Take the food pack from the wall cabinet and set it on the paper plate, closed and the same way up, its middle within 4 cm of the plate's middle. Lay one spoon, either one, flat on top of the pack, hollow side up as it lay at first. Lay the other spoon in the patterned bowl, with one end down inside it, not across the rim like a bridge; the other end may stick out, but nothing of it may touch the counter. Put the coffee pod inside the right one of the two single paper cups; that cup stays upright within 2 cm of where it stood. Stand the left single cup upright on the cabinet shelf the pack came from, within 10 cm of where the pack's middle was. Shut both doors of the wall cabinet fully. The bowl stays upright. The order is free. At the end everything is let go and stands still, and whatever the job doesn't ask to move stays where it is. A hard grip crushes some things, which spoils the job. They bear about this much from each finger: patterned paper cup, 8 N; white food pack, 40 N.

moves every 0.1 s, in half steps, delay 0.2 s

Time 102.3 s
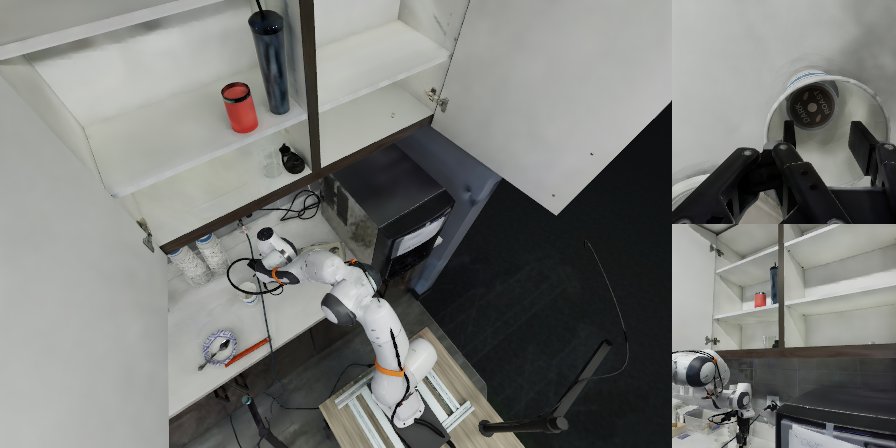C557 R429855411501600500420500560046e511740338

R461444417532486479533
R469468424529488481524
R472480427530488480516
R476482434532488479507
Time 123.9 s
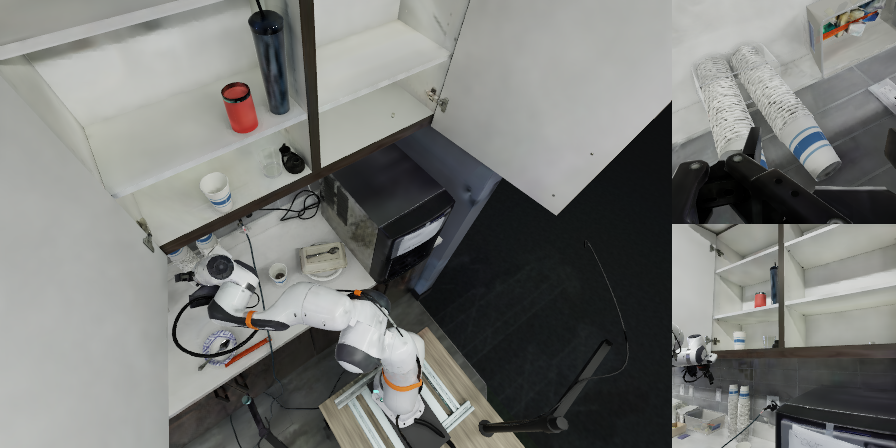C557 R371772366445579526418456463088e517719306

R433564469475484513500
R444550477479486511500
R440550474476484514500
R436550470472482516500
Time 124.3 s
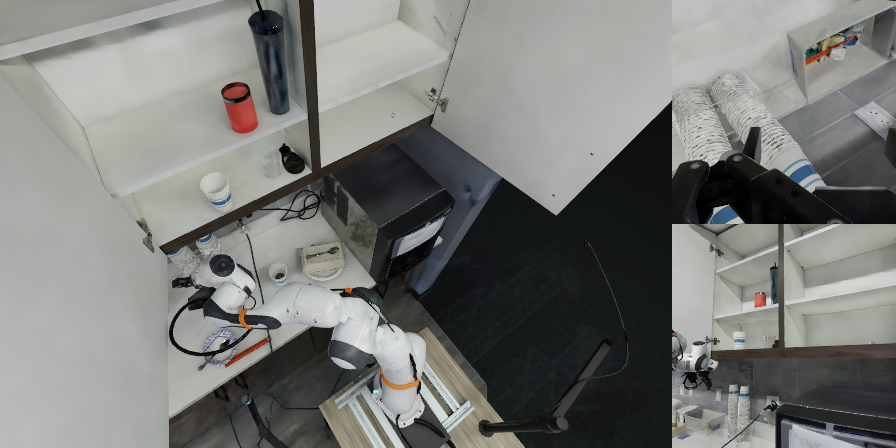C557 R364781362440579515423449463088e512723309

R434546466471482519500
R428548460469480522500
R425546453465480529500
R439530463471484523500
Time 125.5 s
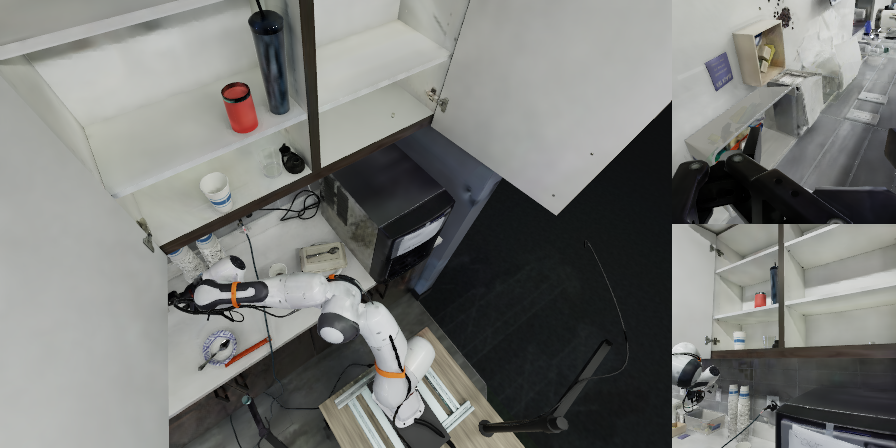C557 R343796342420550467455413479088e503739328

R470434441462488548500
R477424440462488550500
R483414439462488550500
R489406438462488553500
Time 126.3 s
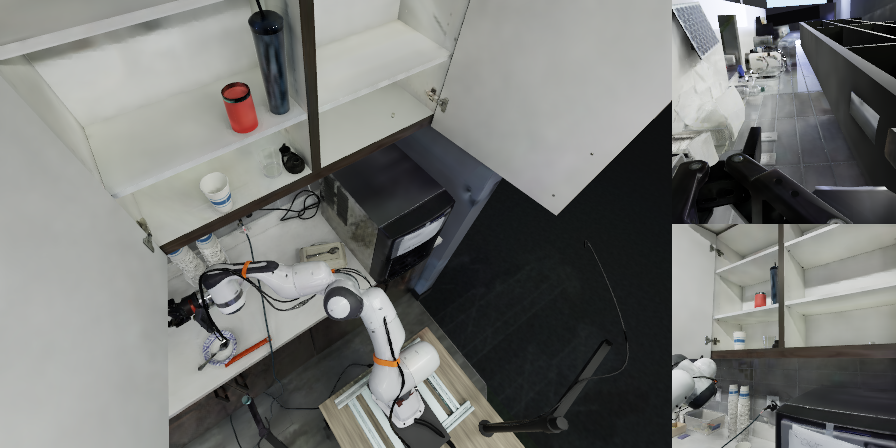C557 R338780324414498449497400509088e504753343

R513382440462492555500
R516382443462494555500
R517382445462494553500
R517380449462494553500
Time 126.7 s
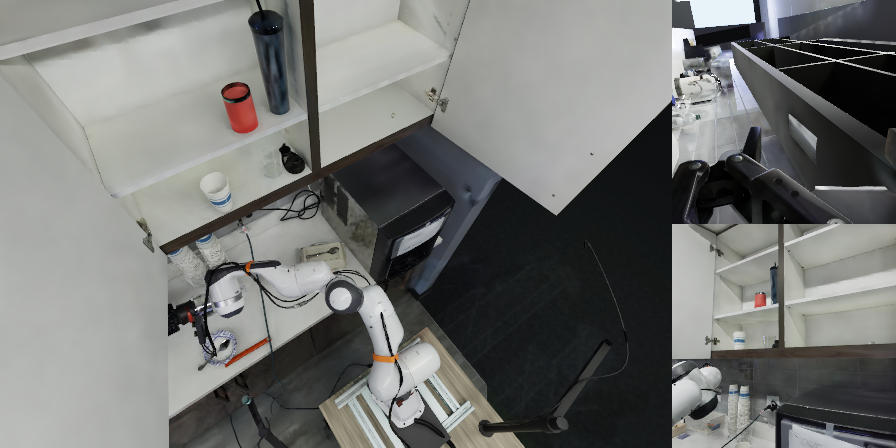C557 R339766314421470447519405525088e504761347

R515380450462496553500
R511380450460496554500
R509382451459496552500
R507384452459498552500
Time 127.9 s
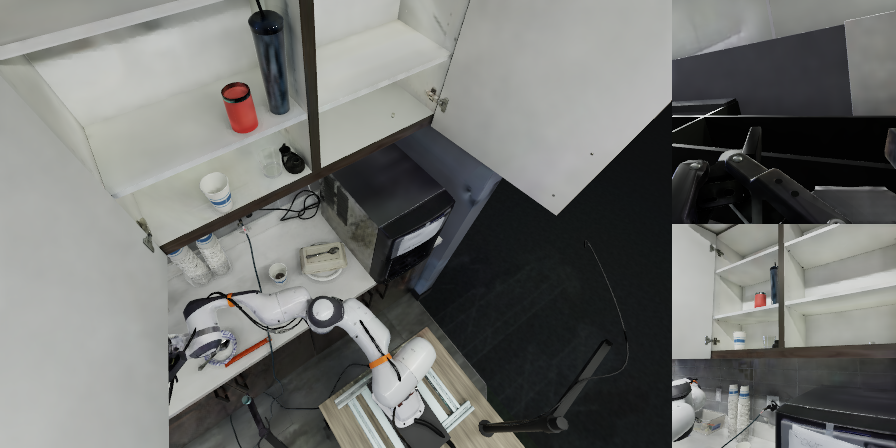C557 R348723288465411470562455564088e487780334

R525472505498502505500
R520476499
R518478496
R517478494
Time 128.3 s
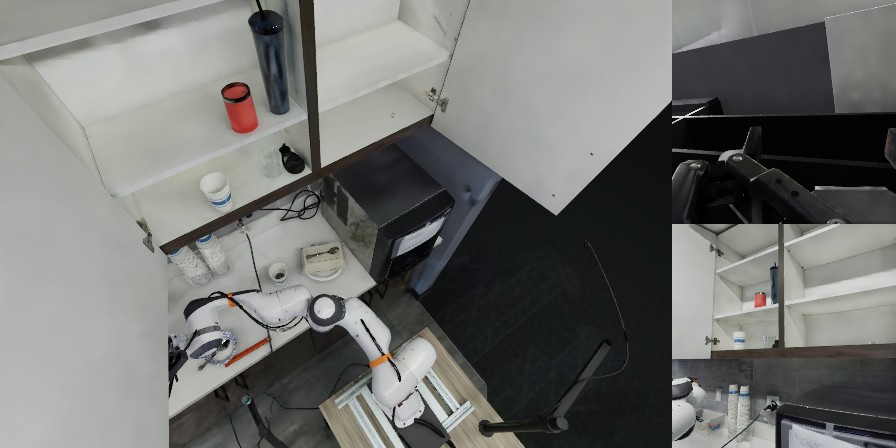C557 R351719290468409475563459566088e488779335

R515480495
R509484496
R506490499
hold
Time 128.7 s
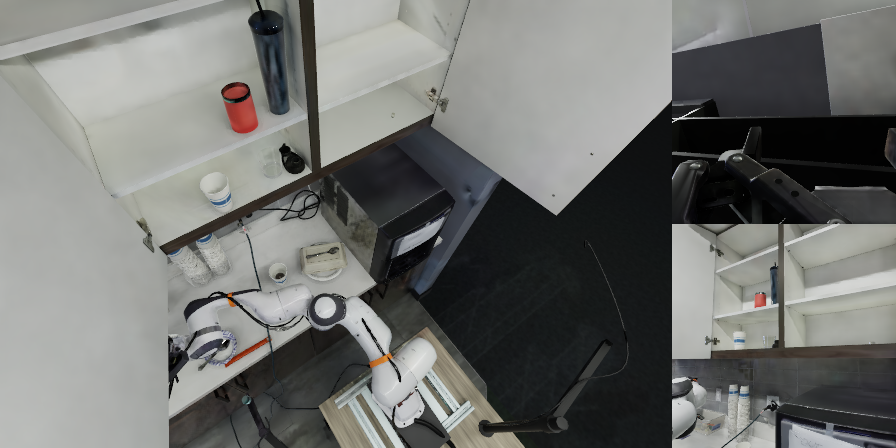C557 R352717290469408475564461566088e489777336

hold
R498504501
R498504501
hold
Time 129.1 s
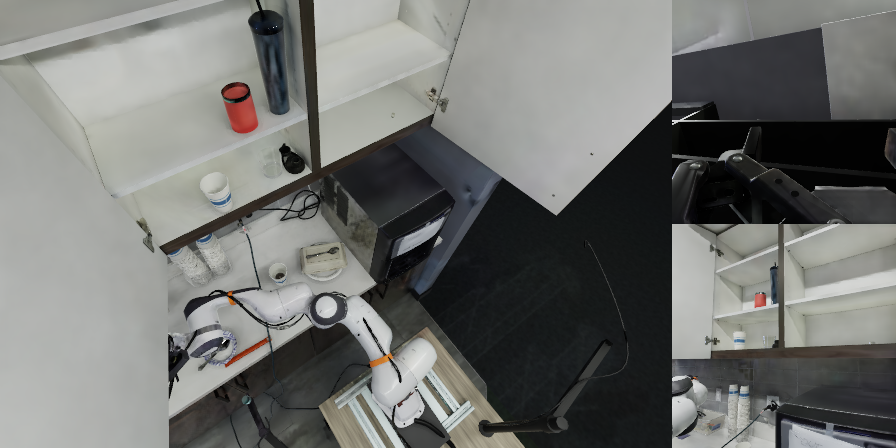C557 R353716289469409474564460565088e489776336

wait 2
R507500501
R513500500
R521502498
R529500499498498501500
R534500501497496499500
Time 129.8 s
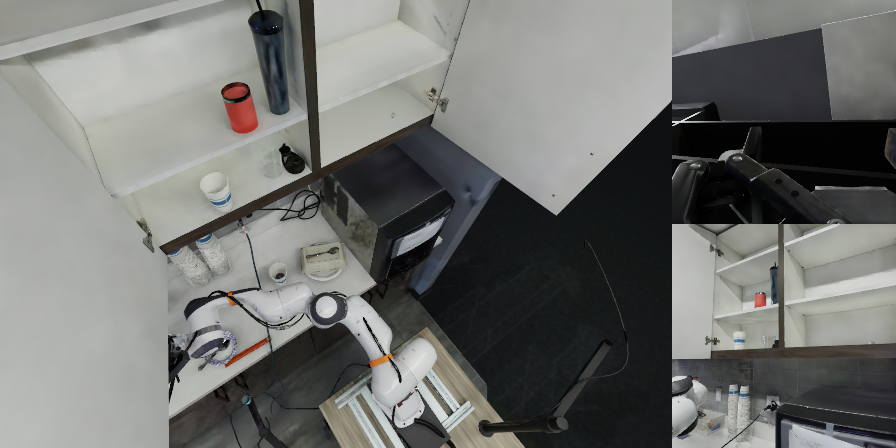C557 R354716289469408474564460565088e490776337

R537498502497492499500
R544496503496490497500
R553494503496488497500
R566492503496484496500
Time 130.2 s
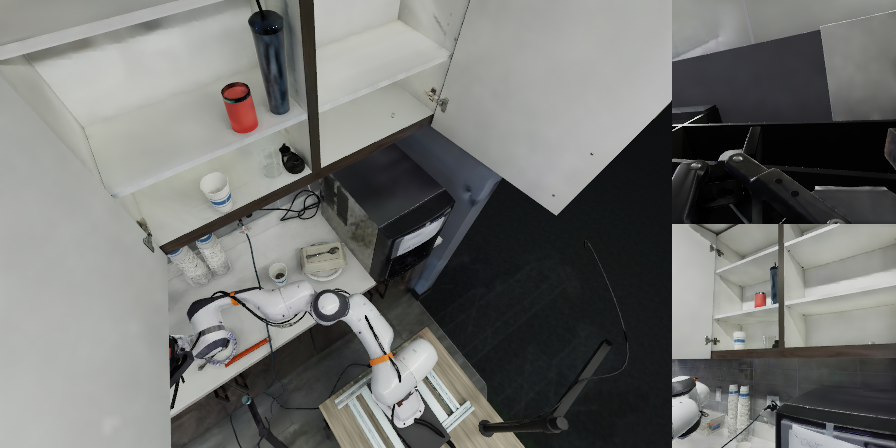C557 R357717288469409474562460567088e492776340

R577492502496480496500e558482558
R589492504496478493500e569478566
R598492504496476493500
R611490507498476492500
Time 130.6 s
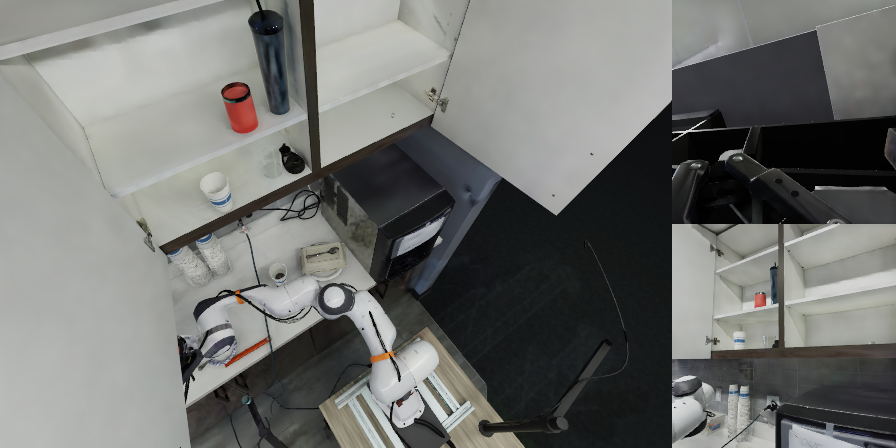C557 R363718289469409474557460572088e497775345

R619488510498476492500
R597486505501482493500
R600486508501484493500
R600486508503484492500
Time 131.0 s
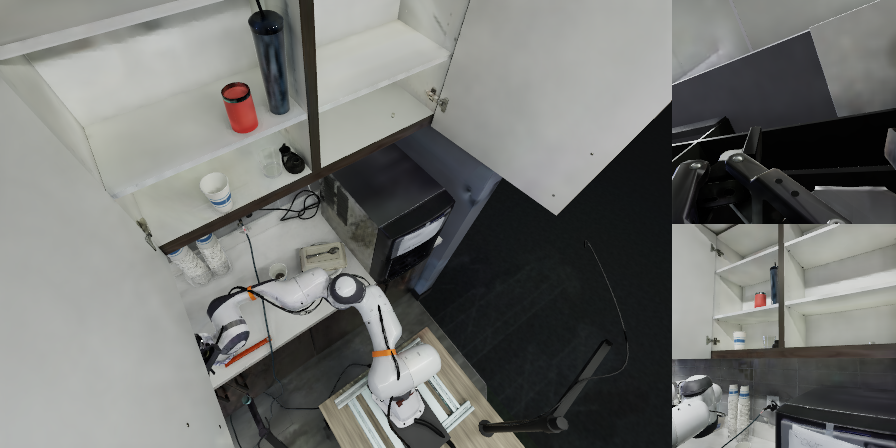C557 R375720291467409474548460578088e507774354

R588486505503486492500
R591486513504488491500e595462538
R594484518504490491500e604458538
R587484517505490493500
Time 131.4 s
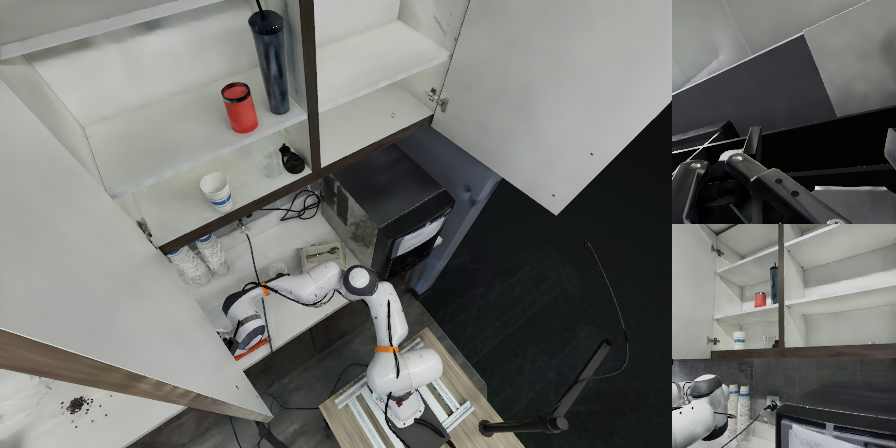C557 R387720294465410474543460581088e518773361

R592482523507494492500
R596482530507496492500
R589480527508496494500
R591482535508498494500
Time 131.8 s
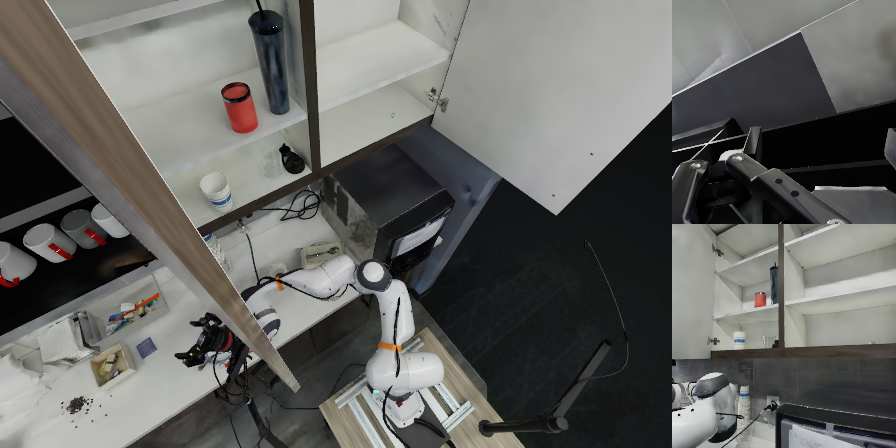C557 R397722299462411474539459582088e531771366

R589482540507500492500
R583482541507502492500e617460502
R581482546507504492500e621458496
R580482552510506493500
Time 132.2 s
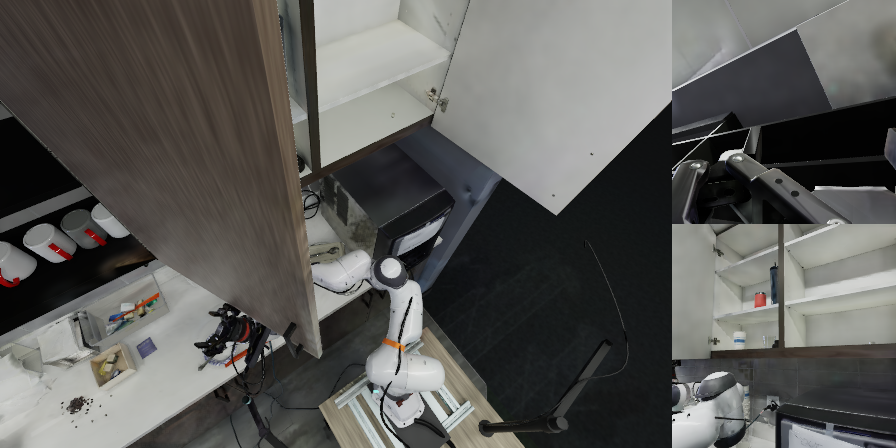C557 R408722307458413474539457582088e545769369

R577482555510508493500
R572482563512510492500
R568484569512512492500
R565484572511512490500
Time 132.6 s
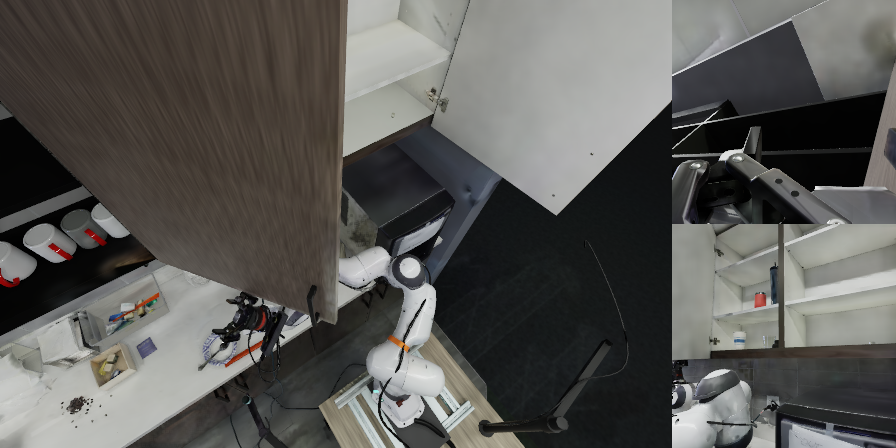C557 R418723316453415476541455579088e561766369

R551482553508510494500
R543482555508510494500
R538484557510512493500e568468466
R533486562512514492500e567466464
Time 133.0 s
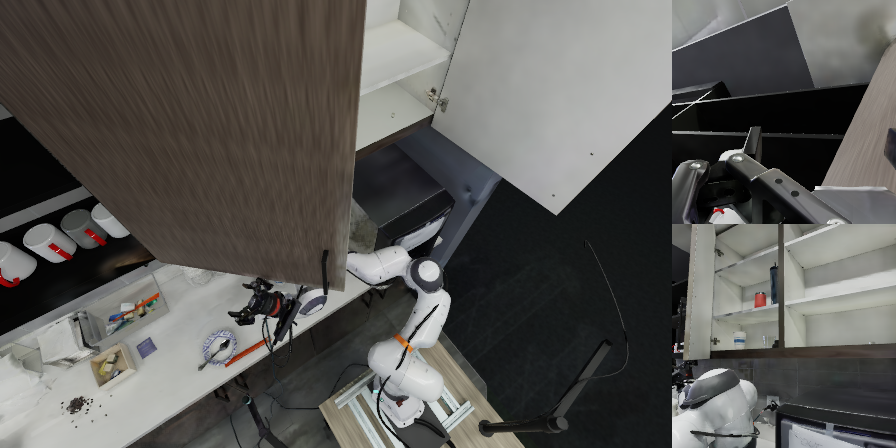C557 R426724329448417478546452575088e576764366

R528484547512510492500
R524484557512512492500
R521484565511514490500
R519486573513516489500
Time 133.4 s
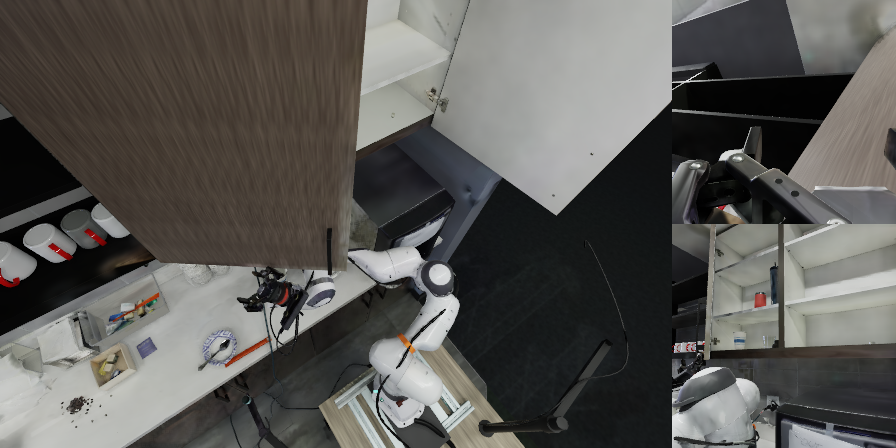C557 R431724340444419481551449569088e585763362

R514482560512512492500
R509482567512514492500
R502482575512516492500
R497482584513518489500
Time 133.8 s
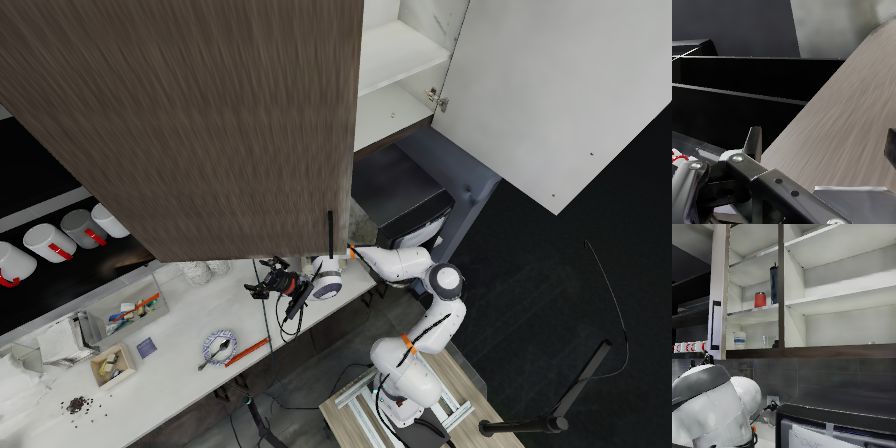C557 R433726350440421485555446564088e590761359

R496482567512514492500e507462479
R493482575512518492500e501458479
R487486581513520489500
R481490588512522487500
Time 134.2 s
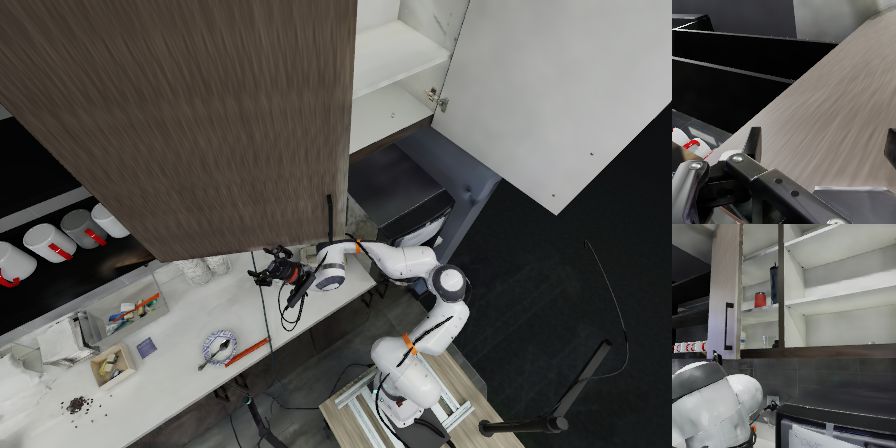C557 R434726361437424488559443557088e592759357

R481488574513520489500
R478488581513522489500
R473488585513526489500
R468490588513530487500
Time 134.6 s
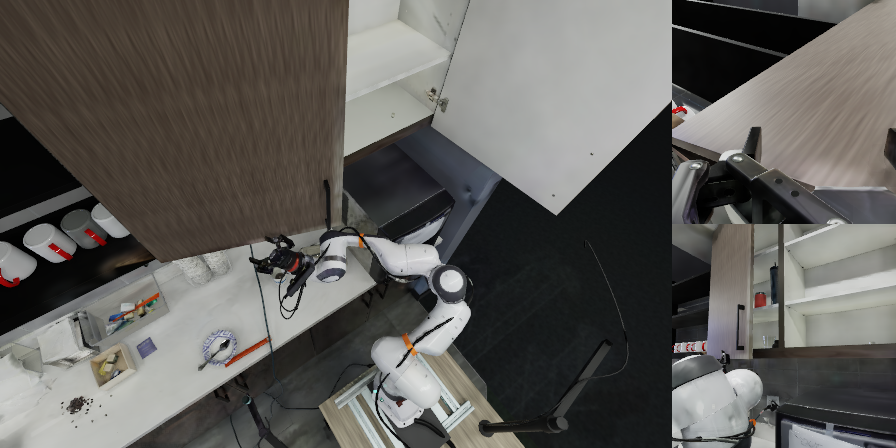C557 R433726373433426493561439550088e592756356

R460490589513532487500
R454490595514534484500
R451490589513534485500e450450494
R452488582513532485500e450450494
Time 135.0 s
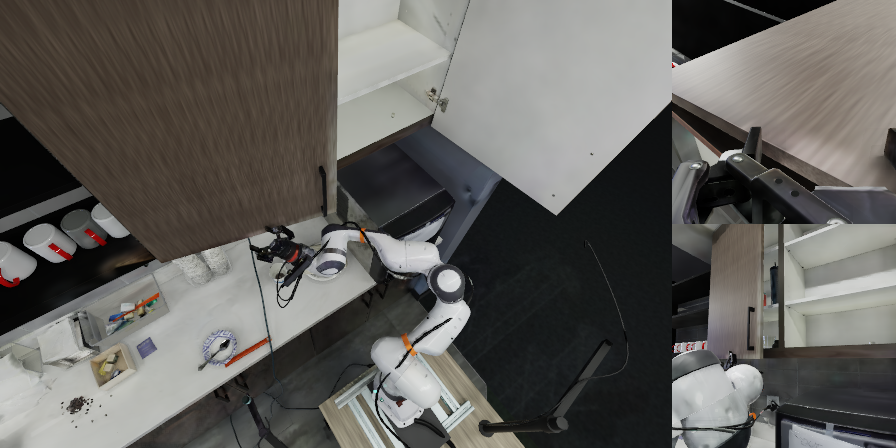C557 R431728385429430499565434538088e590753356

R462486557510522488500
R462486544512518487500
R463486534510516488500
R466486521511512490500
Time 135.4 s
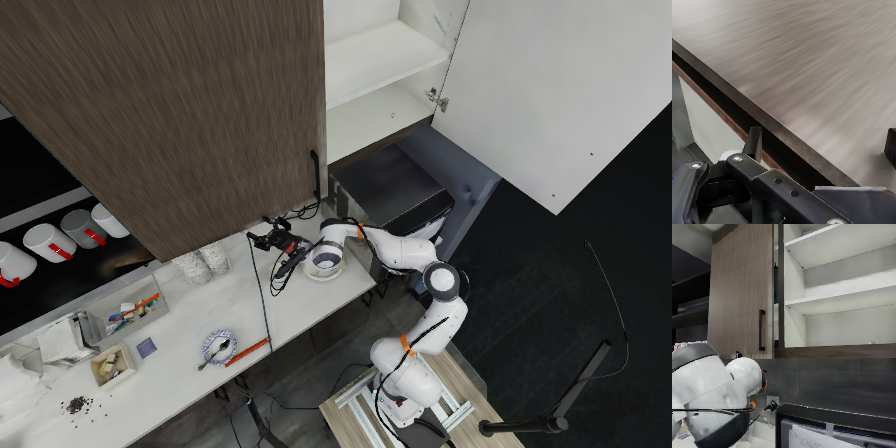C557 R427728396426433508567430527088e585749356

R467486519509512491500
R467486519508510489500
R468486516506508490500
R468486516506506490500
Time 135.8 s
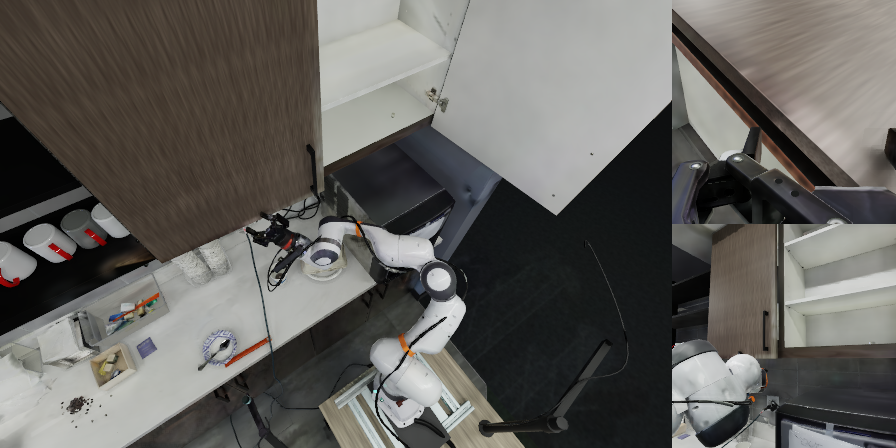C557 R425729401426434512567428520088e583748356

R469486513507506492500
R470486511505504493500
R470486511505502493500
R470486511504500494500
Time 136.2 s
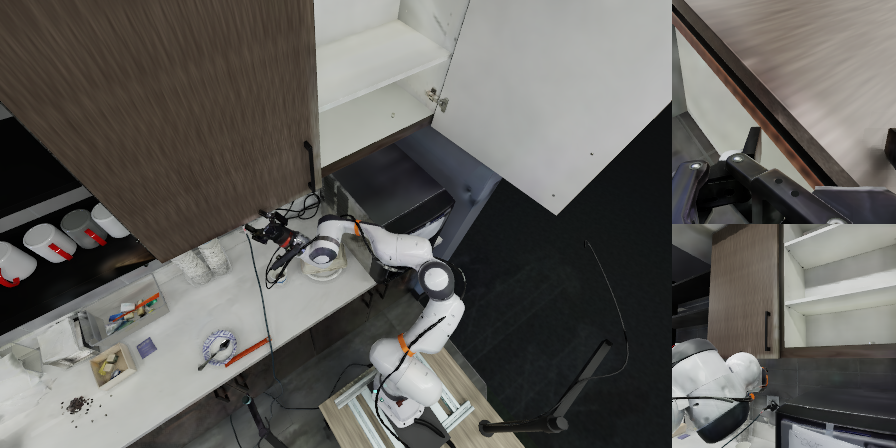C557 R423729403425435514566427517088e581747356

R472486507504500494500
R473486504504500494500e477480494
R477486503504500494500
R477486503504500494500
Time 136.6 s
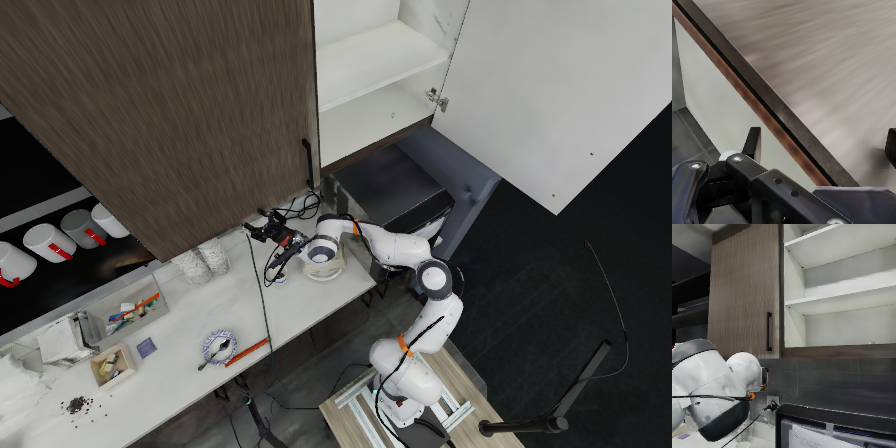C557 R422729405425435515566427516088e580747356

R477486503504500494500
R477486503502498495500
R477486503502498495500
R477486503502498495500
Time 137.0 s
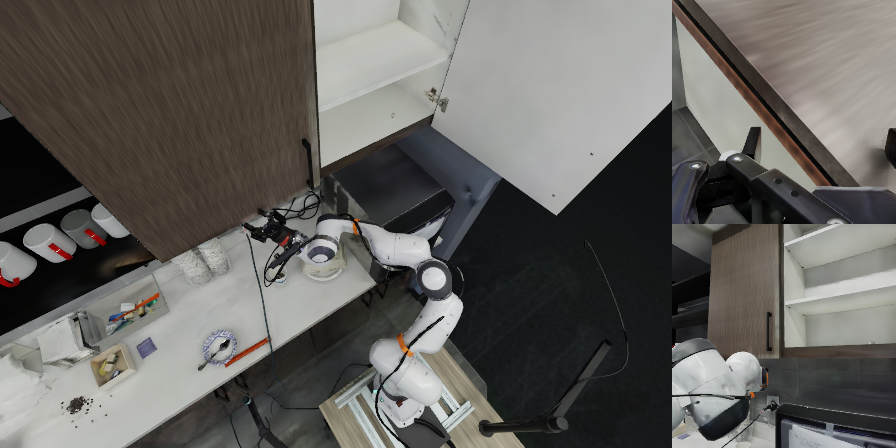C557 R422729405425436514566426515088e580746356

R477486503
R477486503
R504490512504504489500
R528492520505510484500
R557496525506516477500
R582496526507522474500
R596496521508522471500
R569496499510516475500e554444419
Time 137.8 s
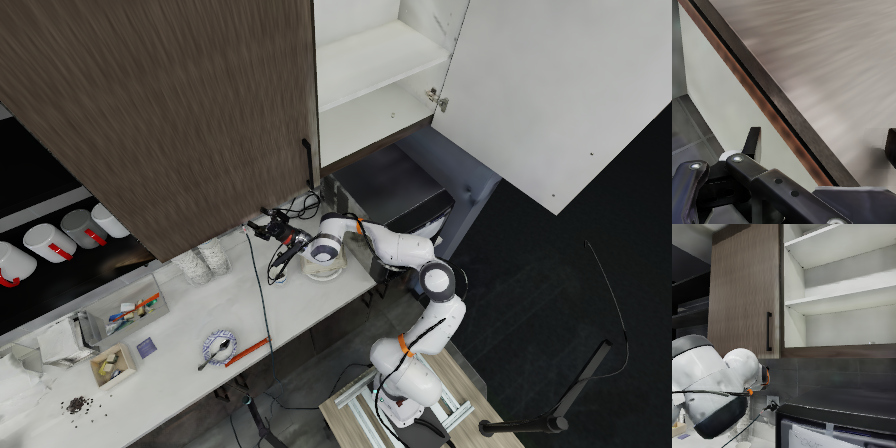C557 R427729408423439518563423511088e583744353

R563500487510514475500e548446418
R560502481512514474500
R569502481511516472500
R556498483511514477500
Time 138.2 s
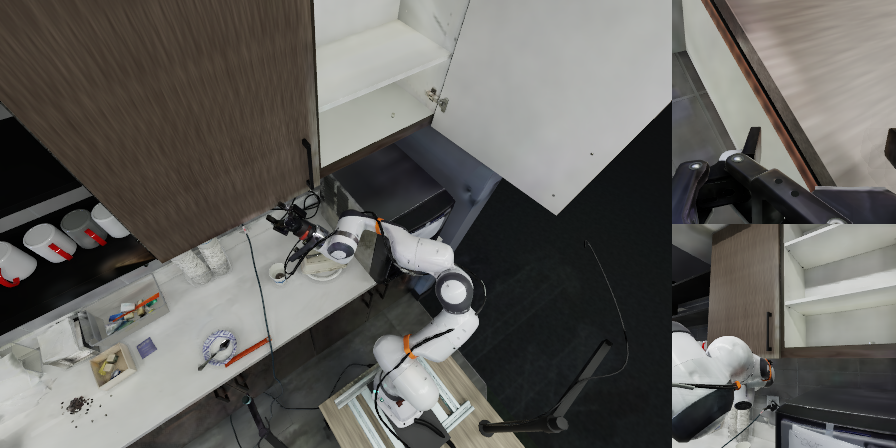C557 R441730413420445525557418503088e593739343

R562498485511516477500
R566498485510516475500
R575498485511518472500
R562492485509514478500
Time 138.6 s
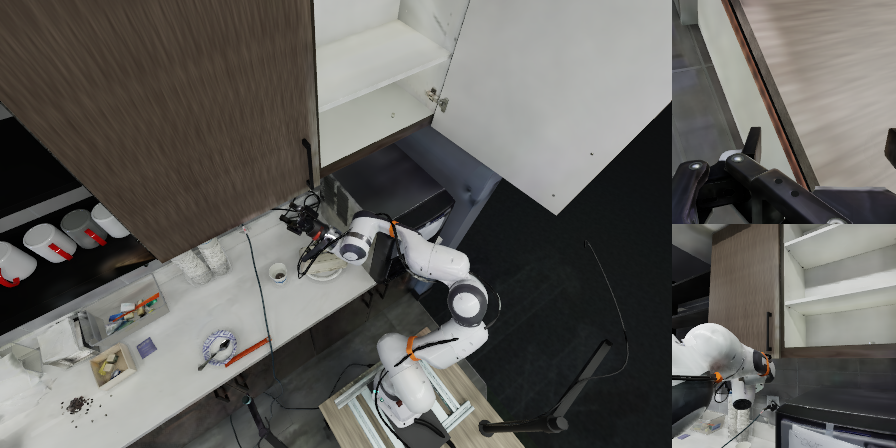C557 R452731414418452530549413496088e600735333

R567492487512516479500e534482420
R570492487511516477500e534488420
R580494489512518474500
R564490488510514479500
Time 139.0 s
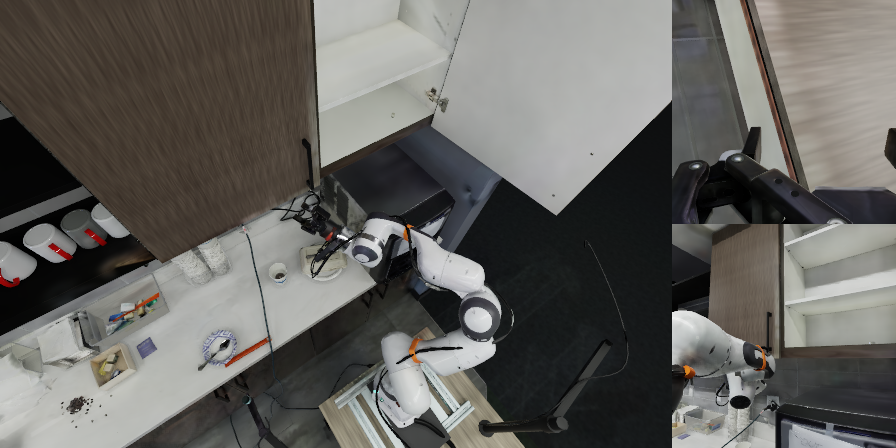C557 R463732415416460537540409490088e606734323

R569488486512516479500
R573488486513516478500
R585488487514518475500
R571484485513514480500
